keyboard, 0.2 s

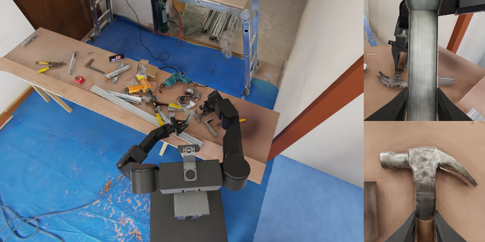R 180 1316 761, -37 91 -18, -45 0 89, 23. L 27 1211 618, 91 3 41, 40 -22 -89, 35. Camera 1334, 0 88 47, 100 0 0

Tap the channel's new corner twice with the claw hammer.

R> r5 x23 L> x35
